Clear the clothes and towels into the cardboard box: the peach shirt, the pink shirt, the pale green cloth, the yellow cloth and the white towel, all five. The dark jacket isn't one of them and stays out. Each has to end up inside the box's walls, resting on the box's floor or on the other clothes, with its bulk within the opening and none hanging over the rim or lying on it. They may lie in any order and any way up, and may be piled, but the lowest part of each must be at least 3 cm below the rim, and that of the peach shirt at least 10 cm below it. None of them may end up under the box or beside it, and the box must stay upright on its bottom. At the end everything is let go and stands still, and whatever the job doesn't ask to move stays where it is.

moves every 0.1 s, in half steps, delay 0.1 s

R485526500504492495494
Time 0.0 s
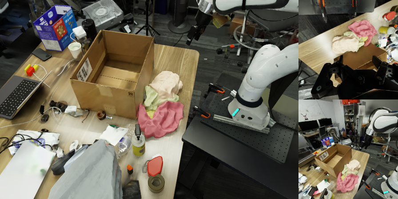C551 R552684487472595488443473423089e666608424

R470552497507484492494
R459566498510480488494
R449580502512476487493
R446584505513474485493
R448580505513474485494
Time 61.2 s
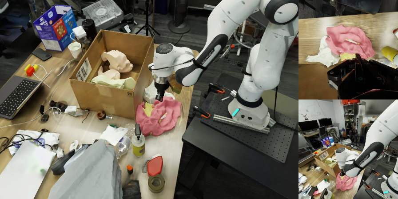C551 R514737438500600501468501405001e607599443

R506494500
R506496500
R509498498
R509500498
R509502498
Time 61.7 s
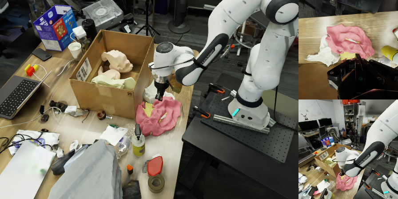C551 R514736438499600502468501405001e608599443

R509502498
R506500500
hold
hold
hold
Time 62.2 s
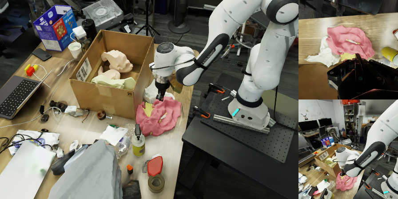C551 R515736438500600501469501405001e608599443

hold
hold
hold
R499530502500500500516
R500560506500500500516
R498562506500500500514
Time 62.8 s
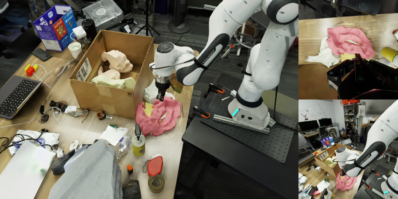C551 R516737438500600501469501405007e608599443

R491584510499500502521
R483596514499500504516
R481584513501500504514
R483592514501500504521
R481592513501500504515
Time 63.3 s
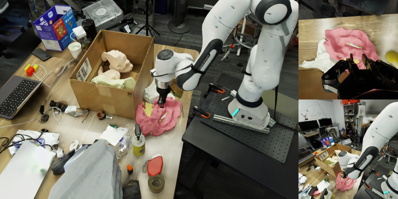C551 R518749439502600500469500405034e600602445

R482582511501500504513
R481578507
R480570504
R477562501503504505500
R475550499503504505500
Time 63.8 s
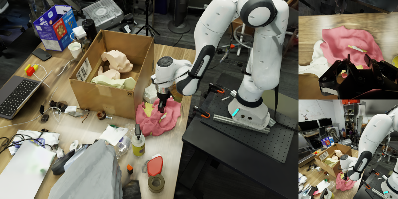C551 R519760440502600499471500404049e590606448

R474544496503504505500
R474540496
R476540497
R476538497
R478538498
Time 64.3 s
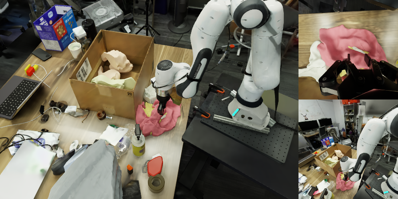C551 R518765440502600499470500405049e586609448

R478538498
R478534498
R478532498
R478526498503502505460
R478522498503502505460
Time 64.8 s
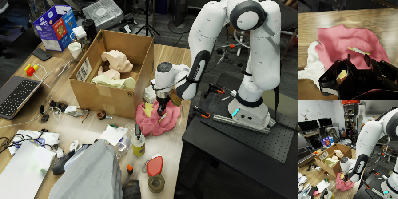C551 R518768440502600499470500405047e583610448

R478520498503502505460
R480520498503502505464
R480520498503502505473
R484520497501502502482
R490516499499502502491
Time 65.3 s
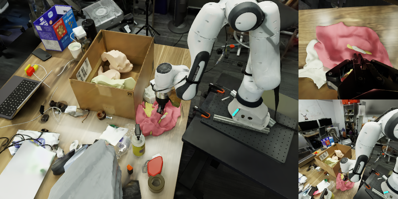C551 R517769440500600500470500405010e582611448

R492512500500502500491
R494506500500502500491
R496506501
R496506501
R496506501
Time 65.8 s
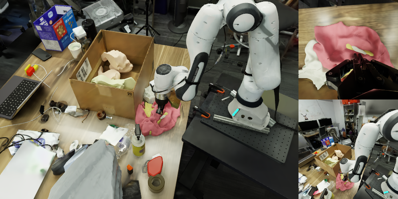C551 R516770440500600500469500405009e581612448

R496506501
R496506501
R496506499
R496504499
R496504499
R496506499
R496506499
R496506499
R496506499
R496506499
R496506499
R496506499
R496506499
R496506499
R496488499
R496470499
R496446499
R498422499
R500392500
R503368503
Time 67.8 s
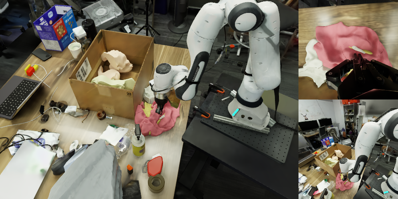C551 R515767440500600501469501405009e584610448

R507344504
R513330506
R519320506
R522360504
R525358501498494499491
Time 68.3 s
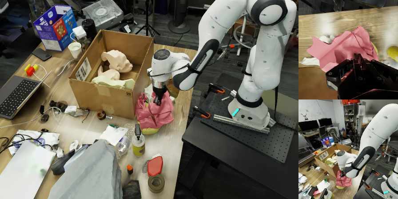C551 R513745440500600501467501406009e599602445

R523398499496494499491
R523430499496494499491
R521456498496494499491
R522474496495494496491
R525482495495494496491
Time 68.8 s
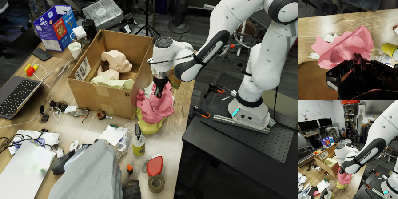C551 R512732441498600502467501406009e611598443

R525482495495494494491
R524482497497496497491
R519484499
R515490500
R511498499
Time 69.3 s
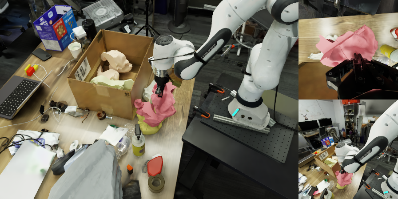C551 R514729440499600500469500405009e613598443

R506502500
R502504499
R498504499
R496502501
R496502501
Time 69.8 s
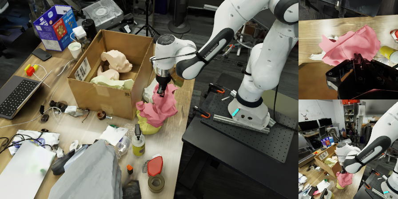C551 R516729440500600500469500405009e614597442

R496502501
R496502501
R496502501
R496502499
R496502499
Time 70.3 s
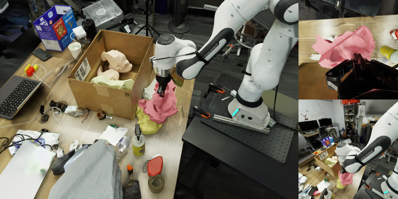C551 R516729440500600500469500405009e614597442

R494502498
R494502498
R494502498
R494502498
R494502498
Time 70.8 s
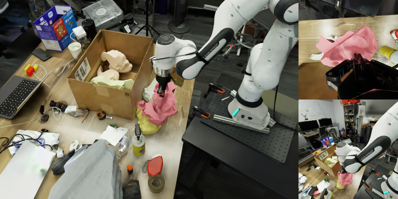C551 R516729440500600500469500405009e614597442

R496502499
R496502499
R496502499
hold
hold
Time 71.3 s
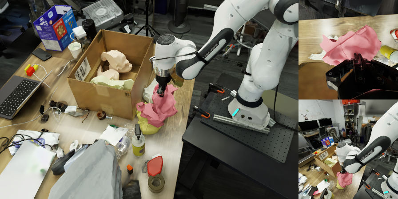C551 R516729440499600500469500405009e614597442

hold
hold
hold
hold
hold
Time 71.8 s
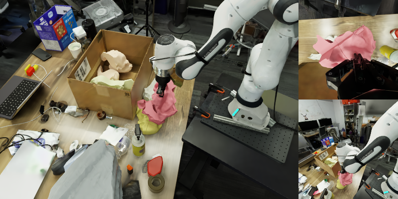C551 R515729440499600500469500405009e614598442

hold
hold
hold
hold
hold
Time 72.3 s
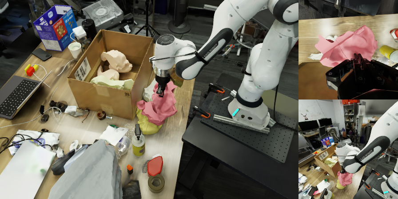C551 R515729440499600500469500405009e614598442

hold
hold
hold
hold
hold
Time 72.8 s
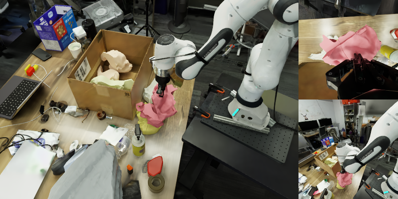C551 R515729440499600500469500405009e614598442

hold
hold
hold
hold
hold
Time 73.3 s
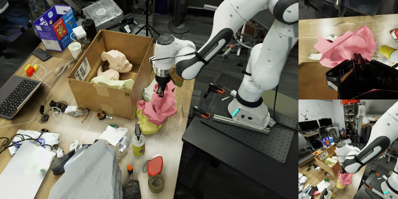C551 R515729440499600500469500405009e614598442

hold
hold
hold
hold
hold
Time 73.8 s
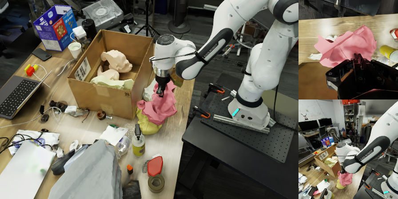C551 R515729440499600500469500405009e614598442

hold
hold
hold
hold
hold
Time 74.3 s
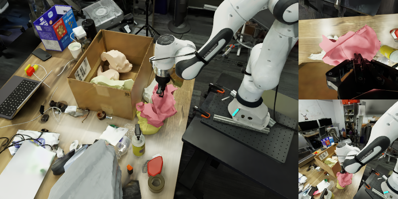C551 R515729440499600500469500405009e614598442

hold
hold
hold
R502454501
R502408501
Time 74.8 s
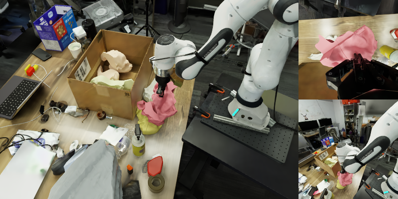C551 R515729440500600500469500405009e615597442

R500366500
R502338499
R507330498
R509332497
R509338497
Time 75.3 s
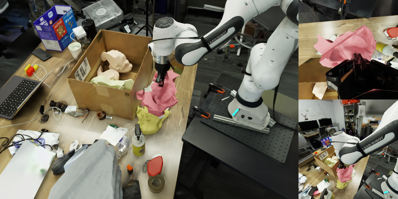C551 R514706441501600501467502406009e625596440

R507344496496494501491
R498348501496494501491
R486352506496494501491
R453372524495500503491
R423392540497506503491
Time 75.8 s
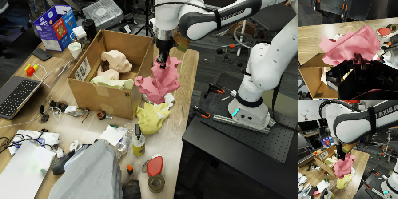C551 R514677441500600502466502406009e633596439

R406434549497510503491
R396470554498512501491
R393496556498514499491
R418506542501510498491
R418504542502510499491
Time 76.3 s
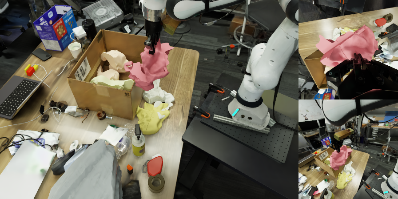C551 R501665449496600499460498408009e624596441

R417500546504510501491
R409494552503512503491
R429496543503510503491
R424498546503510503491
R419498547503512503491
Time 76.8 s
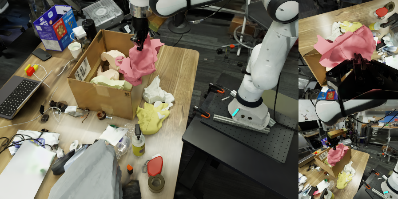C551 R488666456495600499454497411009e611598445

R407496552503512503491
R425498542502510501491
R422500545502510501491
R419500549501512502491
R409498554503514503491
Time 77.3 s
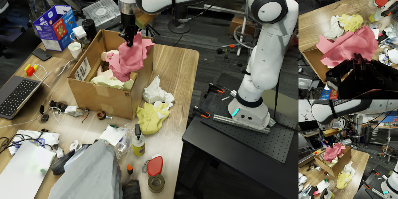C551 R476666462494600500448497415009e599602449

R426498545503510503491
R424500546501510502491
R419502549501512502491
R409504554503514503491
R426504545503510503491
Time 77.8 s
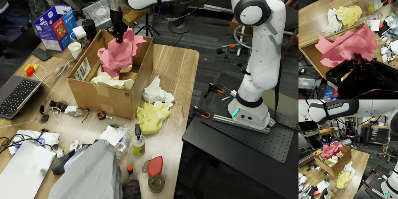C551 R463666470492600501442496419009e588608452

R427524543501510502491
R429540541501510502491
R426552545501512502491
R438570538503508503491
R449582531503504503491
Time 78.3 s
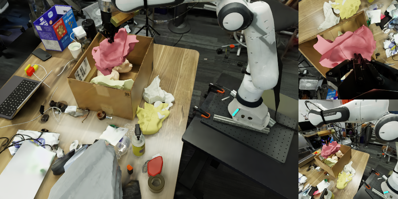C551 R453673476492600501436496423009e577616455

R458588523503502505491
R468562517505502506491
R478564516504502507491
R486572512504500507491
R492584512505500506491
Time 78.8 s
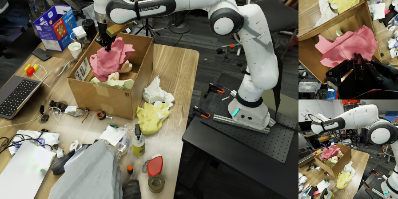C551 R447687478492600501435496424009e571622457

R497568511505500506491
R497572511503500505491
R497578511505500506491
R497588510505500506491
R497570510505500506491
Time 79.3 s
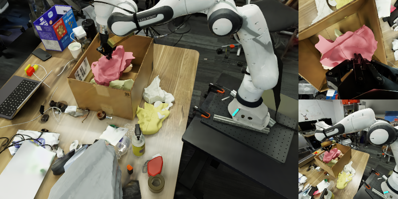C551 R447701478492600501435496424009e570623457

R497574510503500505491
R497576510503500505491
R497586511504500507491
R497568511504500507491
R497572510505500506491
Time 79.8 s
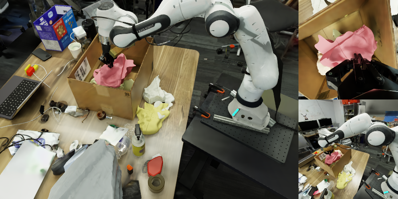C551 R447716478492600501435496424009e568625458

R497576510503500505491
R495582509503500505491
R495568509505500506491
R493562508504500507491
R493552508504500507491
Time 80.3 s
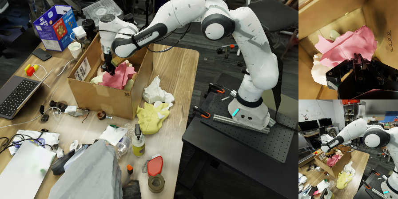C551 R448730478493600501435496424009e565629459

R495544509504500507491
R495540509505500506491
R496534507505500506491
R496528507505500506491
R496524507505500506491
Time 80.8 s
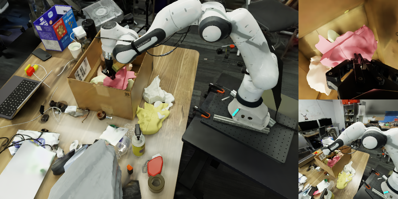C551 R447738478493600501435496424009e563632459

R496522507505500506491
R495520509505500506491
R495522509504500507491
R495516509502500507491
R496512507503500505529
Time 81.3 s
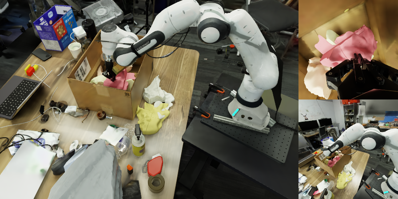C551 R447742478492600501435496424009e562633459

R498506508503500505529
R496504507503500505528
R496504507503500505519
R496504507503500505511
R498506506
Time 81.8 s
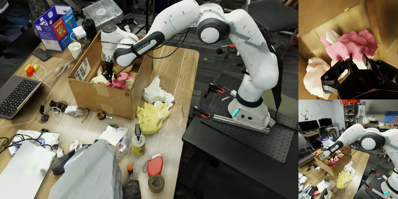C551 R447742479492600502435496424038e562633459

R501506504
R503504503
hold
hold
R502496501
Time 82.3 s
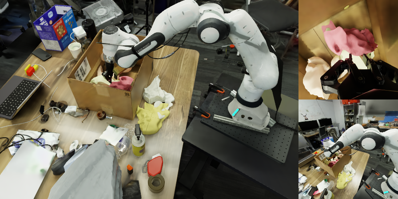C551 R447743479490599503435496424039e562633459

R502496501
R502496499
R502496499
R501496498
R502496499
R502496499
R502496499
R502498499
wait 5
R509452497
R519404493
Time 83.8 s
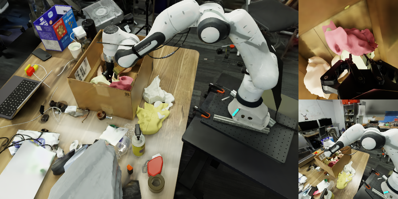C551 R447743480490599503435496424039e563632459

R528364492
R539340487
R556340481
R568350475
R582392464497490495508
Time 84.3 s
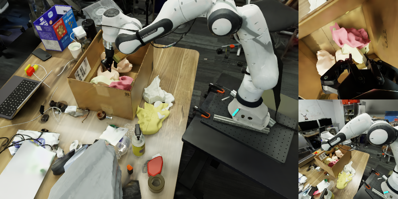C551 R450718479488599505435496424039e572621457

R590428456497480495508
R593456453497472495506
R598480450497468495507
R600490453499466496507
R598496450499464498507
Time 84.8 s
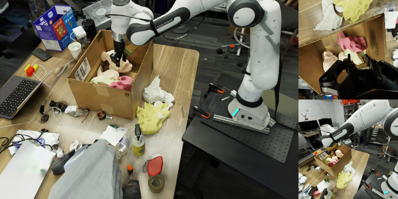C551 R465704472490599505444499417051e586609453

R572498461498472501500
R570496462497472503508
R572496461497472503508
R578496457497468503506
R562494462496474505500
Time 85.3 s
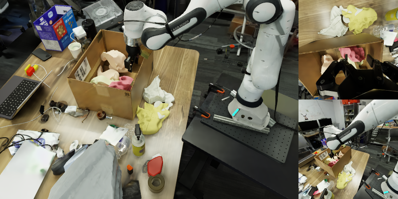C551 R480705465492600506459502409062e598602449

R562498460496472505508
R565504459496468505508
R573510453494464505509
R551506463494474505500
R541522466494480505500
